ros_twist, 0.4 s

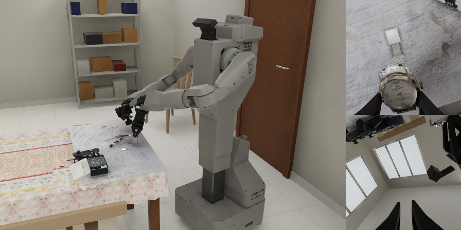R 557 -295 156, 63 77 -2, -72 60 36, 13. L 564 -94 99, 22 -16 -96, -61 -79 0, 40. Base. Camera 1411 1511 879, -54 -77 -34, -82 57 0

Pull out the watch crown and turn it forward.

right_twist: {linear: {x: 0.063, y: 0.116, z: 0.003}, angular: {x: -0.23, y: -0.35, z: 0.00}}
right_gripper: {position: 0.013}
left_twist: {linear: {x: 0.107, y: 0.039, z: 0.062}, angular: {x: -0.08, y: -0.18, z: -0.19}}
left_gripper: {position: 0.000}
cmd_vel: {linear: {x: 0.000, y: 0.000}, angular: {z: 0.000}}
